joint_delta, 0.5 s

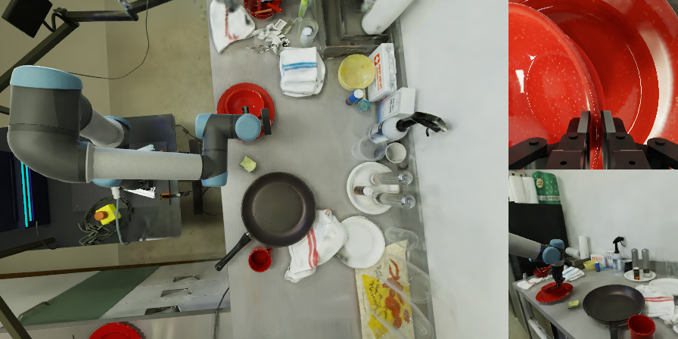R joints -185 -76 107 -118 -72 -9, 541 169 97, -3 32 -95, 6 -95 -32, 7. Camera 555 -81 1046, 0 6 -100, 100 -7 0

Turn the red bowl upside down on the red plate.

R615492420556278620493
